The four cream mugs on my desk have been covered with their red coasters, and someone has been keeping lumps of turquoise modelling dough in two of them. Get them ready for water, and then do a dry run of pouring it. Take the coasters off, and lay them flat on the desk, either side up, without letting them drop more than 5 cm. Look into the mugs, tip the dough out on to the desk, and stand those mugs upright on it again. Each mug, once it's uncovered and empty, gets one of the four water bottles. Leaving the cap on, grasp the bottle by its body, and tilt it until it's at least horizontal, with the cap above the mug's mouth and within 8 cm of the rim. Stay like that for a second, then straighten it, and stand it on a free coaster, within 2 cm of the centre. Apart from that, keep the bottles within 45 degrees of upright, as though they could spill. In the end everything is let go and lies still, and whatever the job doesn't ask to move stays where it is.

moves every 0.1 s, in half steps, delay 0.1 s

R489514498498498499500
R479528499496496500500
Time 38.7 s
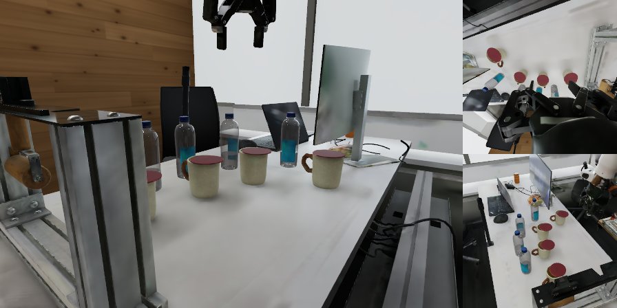C515 R506487387497597523422512439088e602401302

R448566496489490498500
R421598495485486498500
R396628493479482496500
R378644494477480495500
R367650497477480495500
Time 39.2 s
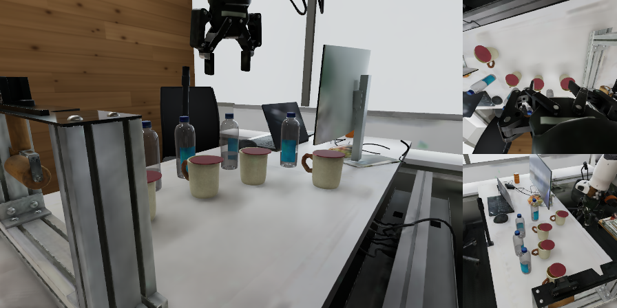C515 R497503385499599516427510433088e592401311

R362650498479482496500
R362650498479482499500
R362650498481482500500
R366644498484484499500
R369638498486484500500
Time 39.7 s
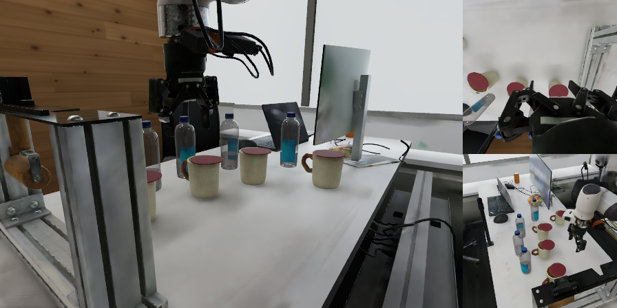C515 R478529383500600506434505425088e572407327

R390608502490488501500
R411582506492490502500
R440544509496494502500
R459516512
R472498511
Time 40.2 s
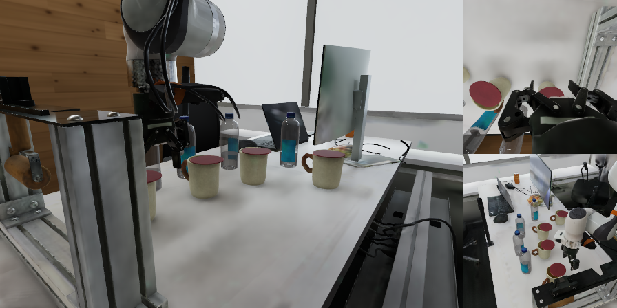C515 R465548382501600500438500421088e556418338

R481490507
R485490505
R488494504
R489496503
R494498501
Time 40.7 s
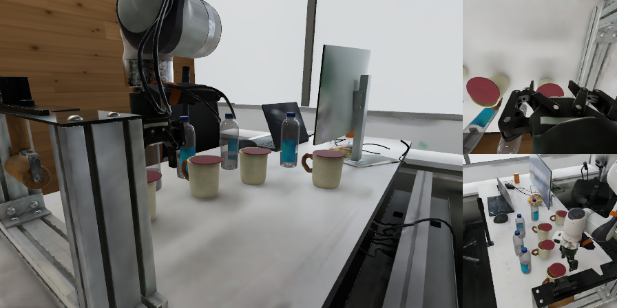C515 R462547383500600500439500421088e555419339

hold
hold
hold
hold
hold
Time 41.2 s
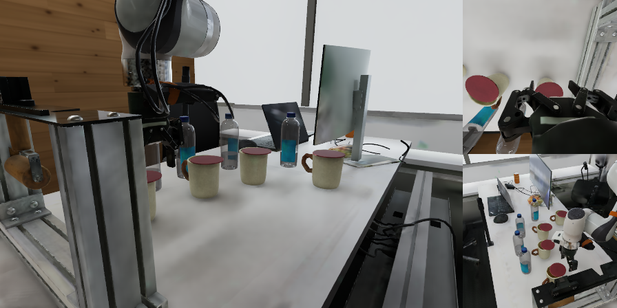C515 R462547383500600500439500421088e554420339

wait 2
R499512502
R498526503
R488544511
R476556520
R465548530
R458536537
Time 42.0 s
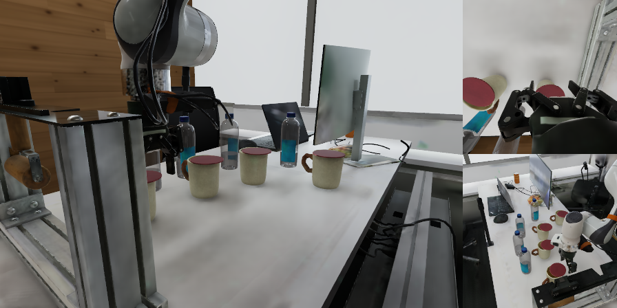C515 R460553383501600498439499421088e552423341

R465522533
R477510526
R488504516
R495500511
R499498509
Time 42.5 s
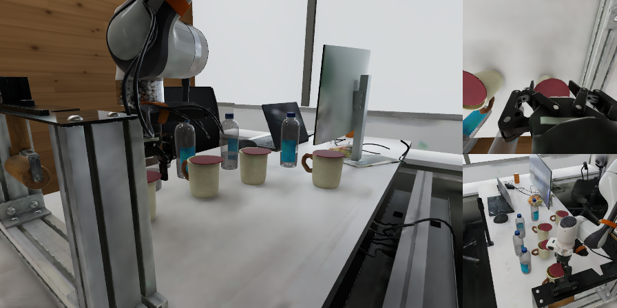C515 R456555386500600499439499421088e548427344

R500500507
hold
hold
hold
R500500500500500500486
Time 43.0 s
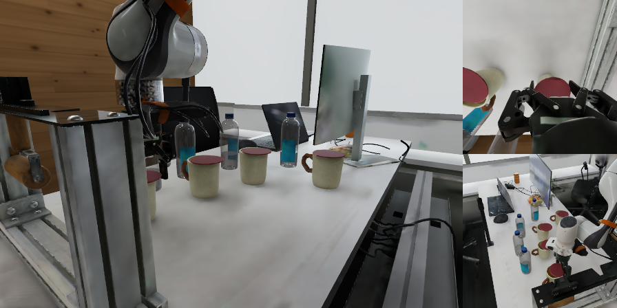C515 R456555387500600500440500420088e548427344

R500500500500500500486
R500500500500500500489
R501502498500500500490
R501502498500500500490
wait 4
R506484499
R511466497
R550444496
R590422493
R646436490
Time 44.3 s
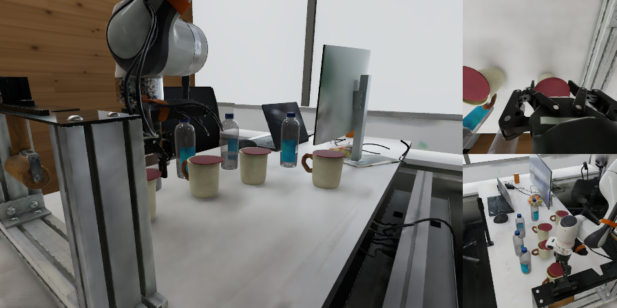C515 R458552388500600501439501420085e551424343

R687456488
R706498488497498501490
R711532488
R697560499498498503490
R683574509497498505490
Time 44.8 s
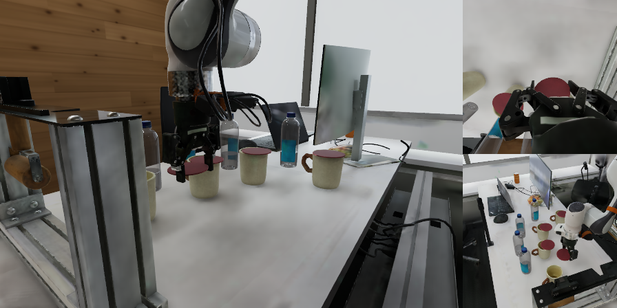C515 R486553390502600501440502420085e563415340

R635574533
R592568556
R544566561
R515572559
R497572538
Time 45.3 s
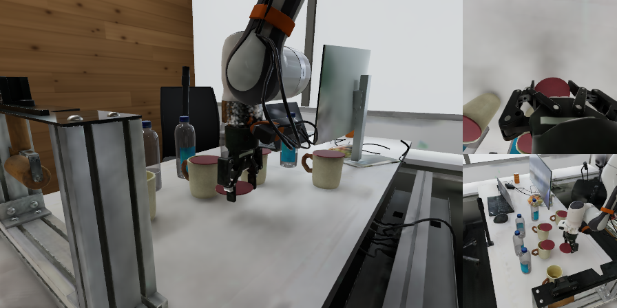C515 R509568399502600501441502419085e566417346

R490568524
R489552514
R491536511
R494518510
R495506511
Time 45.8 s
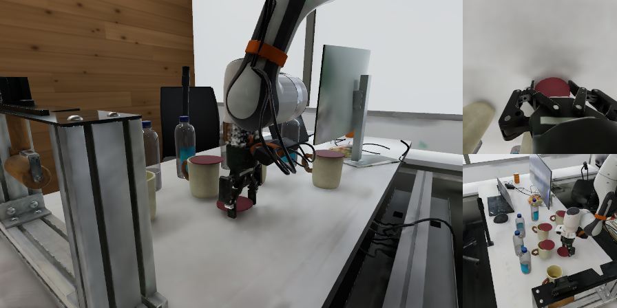C515 R508578401501600500441500419085e561423352

R498498511
R498496511
R499496509
R499496509
R498496506
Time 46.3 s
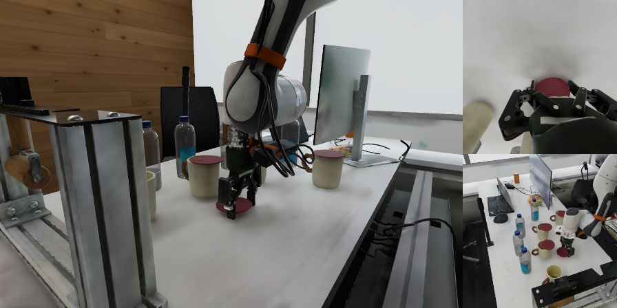C515 R507578402501600500441501419085e561424353

R500498504
hold
hold
hold
R498500496
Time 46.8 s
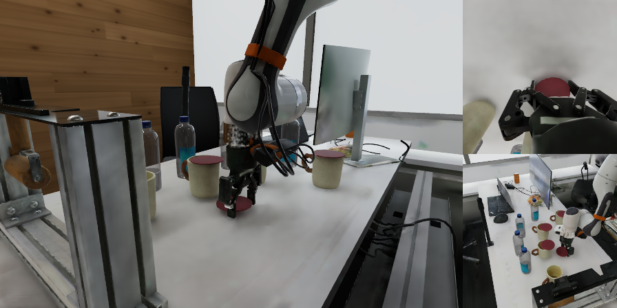C515 R508578403500600500441501419085e561424353

R498500496
R498500496
R498500496
hold
hold
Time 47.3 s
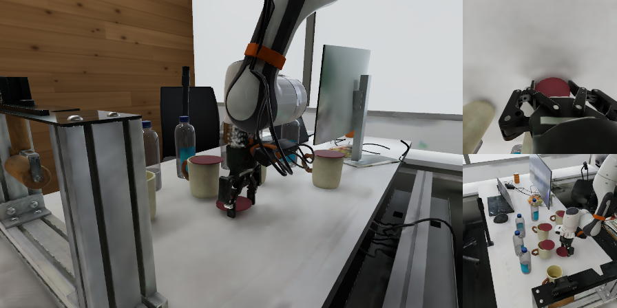C515 R507578402500600500441500419085e561424353

hold
hold
hold
R501500498500498500514
hold
R501482498
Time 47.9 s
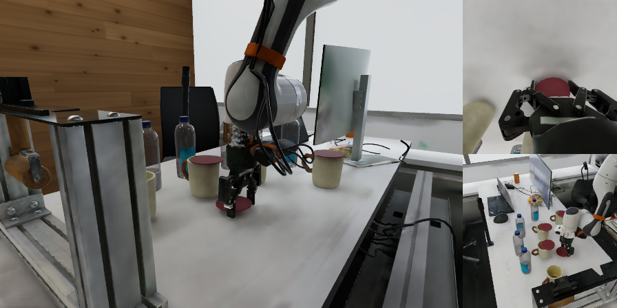C515 R507578402500600500441500419088e562423353

R500466500501500498500
R494422506498506496500
R491378511497512493500
R480342520494522491500
R470322529493532489500
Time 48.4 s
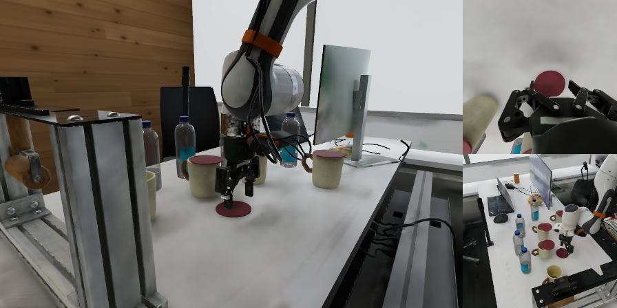C515 R505568404501600499439500421088e564420350

R456346541495538490500
R443382549495540492500
R442434546498536496500
R447472540498530496500
R465498525499520494500
